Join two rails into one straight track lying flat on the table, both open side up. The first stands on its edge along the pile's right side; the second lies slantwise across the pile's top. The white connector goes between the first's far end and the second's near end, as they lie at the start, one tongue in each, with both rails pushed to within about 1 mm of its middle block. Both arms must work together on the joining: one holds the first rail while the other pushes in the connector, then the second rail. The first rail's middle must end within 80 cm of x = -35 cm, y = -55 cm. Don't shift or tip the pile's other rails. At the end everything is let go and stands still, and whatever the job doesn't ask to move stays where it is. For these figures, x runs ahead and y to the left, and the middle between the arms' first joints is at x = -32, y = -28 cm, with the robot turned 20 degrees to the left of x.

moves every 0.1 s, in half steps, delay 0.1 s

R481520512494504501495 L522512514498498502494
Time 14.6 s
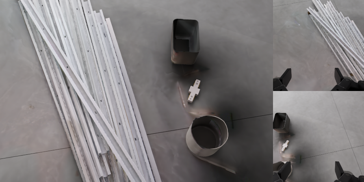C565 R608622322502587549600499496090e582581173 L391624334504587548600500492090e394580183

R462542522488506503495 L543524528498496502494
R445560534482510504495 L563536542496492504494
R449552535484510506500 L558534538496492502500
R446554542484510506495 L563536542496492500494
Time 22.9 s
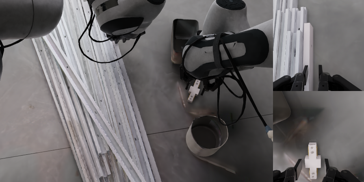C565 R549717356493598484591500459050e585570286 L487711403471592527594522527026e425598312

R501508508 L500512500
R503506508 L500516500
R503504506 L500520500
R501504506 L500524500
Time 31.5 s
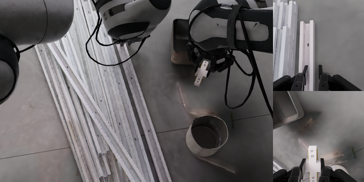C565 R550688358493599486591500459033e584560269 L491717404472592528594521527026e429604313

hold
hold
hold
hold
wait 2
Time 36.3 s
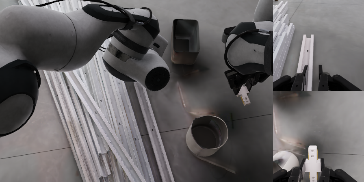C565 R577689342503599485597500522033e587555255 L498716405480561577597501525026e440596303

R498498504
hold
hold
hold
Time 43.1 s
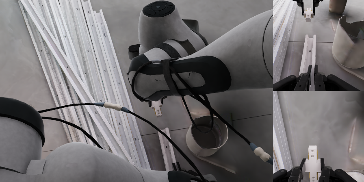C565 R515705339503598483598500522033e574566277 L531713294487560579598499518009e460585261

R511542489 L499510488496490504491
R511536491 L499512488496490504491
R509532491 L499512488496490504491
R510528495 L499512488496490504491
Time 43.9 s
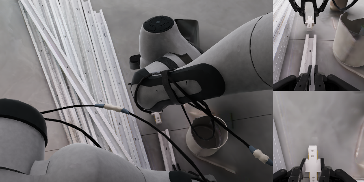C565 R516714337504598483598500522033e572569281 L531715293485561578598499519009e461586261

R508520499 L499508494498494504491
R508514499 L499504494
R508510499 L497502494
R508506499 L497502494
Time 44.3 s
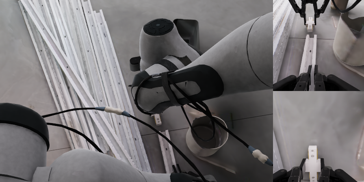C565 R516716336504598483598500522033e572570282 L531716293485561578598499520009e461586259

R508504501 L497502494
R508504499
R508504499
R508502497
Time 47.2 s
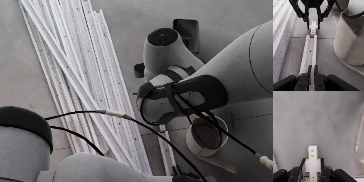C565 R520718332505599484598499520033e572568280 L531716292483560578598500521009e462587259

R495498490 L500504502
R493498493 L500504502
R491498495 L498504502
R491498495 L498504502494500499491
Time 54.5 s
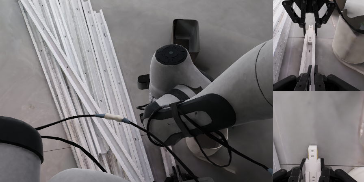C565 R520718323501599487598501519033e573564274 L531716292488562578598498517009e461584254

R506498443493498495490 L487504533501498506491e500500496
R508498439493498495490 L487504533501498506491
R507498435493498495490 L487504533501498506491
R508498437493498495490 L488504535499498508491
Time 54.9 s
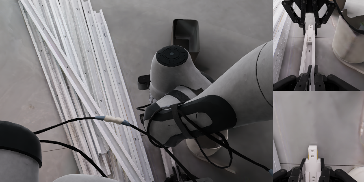C565 R520718323501599488598502519033e573564274 L531716292488562578599498517009e461584252

R508498439491498495490 L488504537499498508491
R507498449491498495490 L488504539501496508491
R506498457491498493490 L488504539501496508491
R504498463491498493490 L488504541501496508491
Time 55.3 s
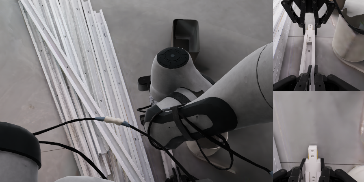C565 R520718322500599488598502519033e573564273 L531716291489562578599498516009e460583252

R504498465491498493490 L488504541501496508491
R505498471491498493490 L490504535501496508491
R504498477491498493490 L491504531501496508491
R504498483491498493490 L493504527501496508491
R504498483491498493490 L493504527501496508491
R504498483491498495490 L493504527501496508491
R502498484491498495490 L493504527501496508491
R502498484491498495490 L493504527501496508491
R502498484491498495490 L493504527501496508491
R502498484491498495490 L493504527501496508491
R502498484491498495490 L493504527501496508491
R502498484491498495490 L493504527501496508491
R502498484491498495490 L493504527501496508491
R502498484491498495490 L493504527501496508491
R502498484491498495490 L493504527501496508491
R502498484491498495490 L493504527501496508491
R502498484491498495490 L493504527501496508491
R502498484491498495490 L493504527501496508491
R504498479491498495490 L493504527501496508491
R505498473491498495490 L493504527501496508491
R505498469491498495490 L491504531501496508491
R504498465491498495490 L489504533501496508491
R506498461491498495490 L489504533501496508491
R508498457491498495490 L489504533501496508491
R507498453491498495490 L489504533501496508491
R509498449491498495490 L489504533501496508491
R510498445491498495490 L490504535501496508491
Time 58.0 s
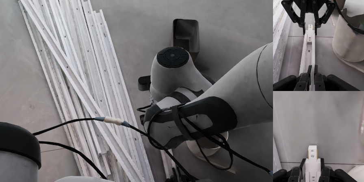C565 R520718322500599488598502519033e573564273 L531716291489562578599498516009e460583252

R510498441493496495490 L490504535501496508491
R512498438493496495490 L490504535501496508491
R513498434491496493490 L490504537501496508491
R511498434491496493490 L490504537501496508491e504506500
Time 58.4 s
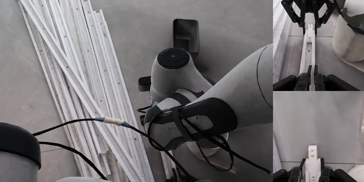C565 R520718321500599488598502519033e573564273 L531716290489562578599498516009e460583252

R511498436491498493490 L490504539501496508491e504506500
R511498449491498493490 L490504541501496508491
R510498457491498493490 L490504543503496508491
R508498463491498493490 L488504543503496508491
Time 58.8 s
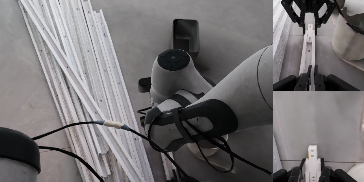C565 R520718321500599488598502519033e573563272 L531716290489562577599498516009e460583250

R507498467491498493490 L488504543503496508491
R505498473491498493490 L492504539503496508491
R506498479491498493490 L494504535503496508491
R505498485491498493490 L495504531503496508491
R505498485491498493490 L495504531501496508491
R505498485491498493490 L495504531501496508491
R505500485491498493490 L493504531501496508491
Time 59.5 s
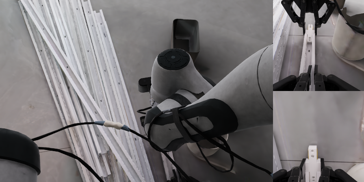C565 R521718321500599488598502519033e573563272 L531716290489562577599498516009e460583250

R505500485493498495490 L493504531501496508491
R505500485493498495490 L493506531501496508491
R505500485493498495490 L493506531501496508491
R505500485493498495490 L493506531501496508491
R505500485493498495490 L493506531501496508491
R505500485493498495490 L493506531501496508491
R505500485493498495490 L493506531501496508491
R505500485493498495490 L493506531501496508491
R505500485493498495490 L493506531501496508491
R505500485493498495490 L493506531501496508491
R505500485493498495490 L493506531501496508491
R504500481493498495490 L493506531501496508491
R506500477493498495490 L493504531501496508491
R507500473493498495490 L493506531501496508491
R507500469493498495490 L493506531501496508491
R508500465493498495490 L493506533501496508491
R508500461493498495490 L492504535501496508491
R510500457493498495490 L492504535501496508491
R509500453493498495490 L492504535501496508491
R511500449493498495490 L492504535501496508491
R512500444493498495490 L492504535503496508491
R512498442493498495490 L492504535503496508491e508510499
R514498438491498493490 L492504535503496508491
R513498434491496493490 L492504537503496508491
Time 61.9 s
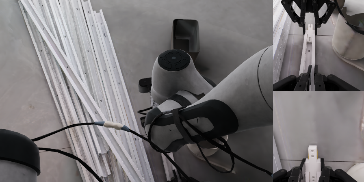C565 R521718320500599488598502519033e573563272 L532716289489562577599497516009e461583250

R513498432491496493490 L492504539503496508491
R513498434491496493490 L492504541503496508491
R514498438491496493490 L490504543503496508491
R511498449491496493490 L491504545503494508491
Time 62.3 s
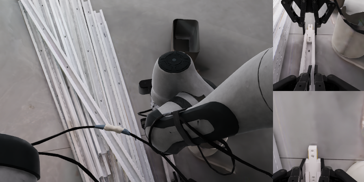C565 R521718319500599488598502519033e573563271 L532716288489562577599497516009e461583248

R510498459491496493490 L491504547503494508491
R508498465491496493490 L491504547503494508491
R507498471491496493490 L491504547503494508491
R507498471491496493490 L491504547503494508491
R506498477491496493490 L492504543503494508491
R506498483491496493490 L494504539503494508491
R505498489491496493490 L496504535503494508491
R505498489493496493490 L496504535503494508491e512514495
R505498489493496495490 L496504535503494508491e512514495
R505500489493496495490 L494504535503494508491
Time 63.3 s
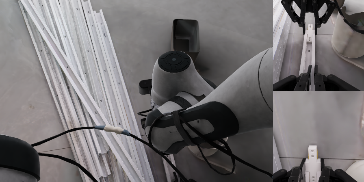C565 R521718319500599487598502519033e573563271 L532716288489562577599497517009e461583248

R505500489493496495490 L494504535503494508491
R505500489493496495490 L494504535501494510491
R505500489493496495490 L494504535501494510491
R505500489493496495490 L496504535501496510491
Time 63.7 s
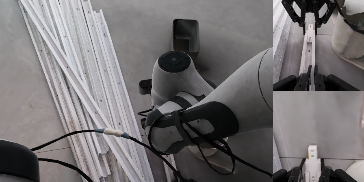C565 R521718319500599487598502519033e573563271 L532716288489562577599497517009e461583247

R505500489493496495490 L496506535501496508491
R505500487493496495490 L496506535501496508491
R505500487493496495490 L496506535501496508491
R505500487493496495490 L496506535501496508491
R505500487493496495490 L496504535501496508491
R505500487493496495490 L496506535501496508491
R505500487493496495490 L496506535503496508491
R503500490493496495490 L495504527503496508491
R503500492493496495490 L496504521503496508491
R501500494493496495490 L497504514503496508491
R502500496493496495490 L499504508503496508491
R502500496493496495490 L499504508503496508491
R502500496493496495490 L499504508503496508491
R500500498493496495516 L497504508503496508491
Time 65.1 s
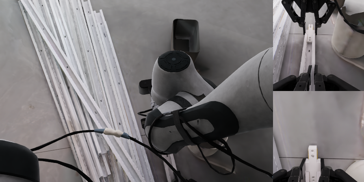C565 R521718319501599487598502519033e573563271 L532716288489562577599497517009e461583247

R500500498493496495516 L497504508503494508491
R500502498496498496516 L497506510501494508491
R496502502498498498511 L497506510501494508491
R493500515 L499502508501496508491
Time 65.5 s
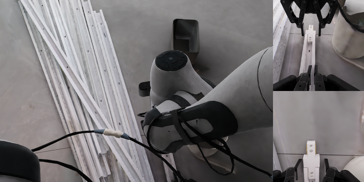C565 R522718316503599484598500520049e573563271 L532716288488562577598498518009e461583246

R494500519 L501504508503498506491
R500500500500500500500 L500500500500500500491
R500500500
hold
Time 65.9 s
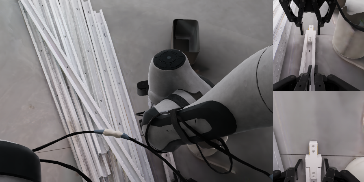C565 R521717317503599484598500520049e573563271 L532716288487562577598498518009e461583246

hold
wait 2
R498484504
R499468506
R497448512504500502500
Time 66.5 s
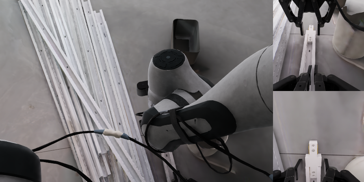C565 R521717317504599484598500520049e573563271 L532716288487562577598498518009e461583246

R498430518506498501500
R497402530517496504500
R496382543525494505500
R495370551531494507500
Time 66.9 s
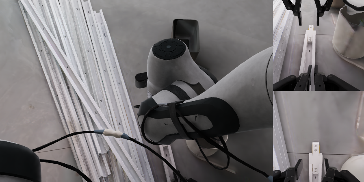C565 R519708321502599487598501521049e574560265 L532716288487562577598498518009e461584246

R497366553533494507500
R487384552533492507500
R475402551533490507500
R455438547529490505500
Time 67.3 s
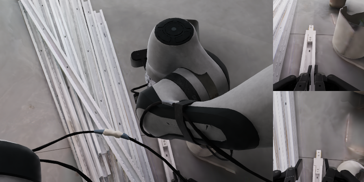C565 R515689331498600503597501525049e576555252 L532716288487562577598498518009e461584246

R439464551526488503500
R433484551524490501500
R421498554523492504500
R409508556519492506500
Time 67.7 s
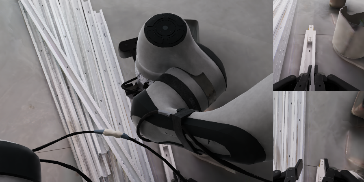C565 R508681337496599516595498532049e576555249 L532716288487562577598498518009e461584246

R402516558517492506500
R422520546513496505500
R420520546513496507500
R417516551515494507500
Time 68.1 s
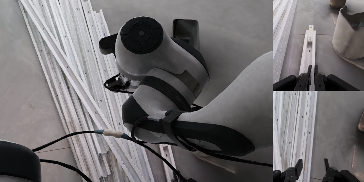C565 R497680342494597524593496536049e574556255 L532716288487562577598498518009e461584246

R407512556517492506500
R426512546513496507500
R422514546513496507500
R419516551515494507500
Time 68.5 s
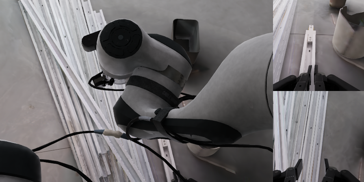C565 R487680348492595531592495540049e571559262 L532716288487562577598498518009e461584246

R407514556517492506500
R424516544513494507500
R418518547513494507500
R415518551515494508500
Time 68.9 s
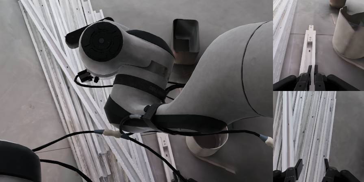C565 R477680353490592537590492543049e567563268 L532716288487562577598498518009e461584246

R405514556519492508500
R424516544513494507500
R420518544513494507500
R415516549515492508500
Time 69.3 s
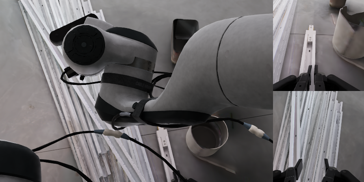C565 R467680359487589543588490546049e562567272 L532716288487562577598498518009e461584246

R405514556519492508500
R422516544515494508500
R418520545513492509500
R414522547515492508500
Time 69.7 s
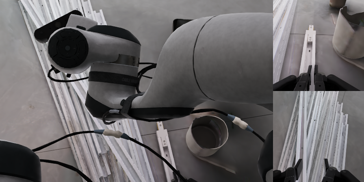C565 R457679364484586549586488549049e556572276 L532716288487562577598498518009e461584246

R409520554517490508500
R411536551517492508500
R418550545515492508500
R437552533509494507500
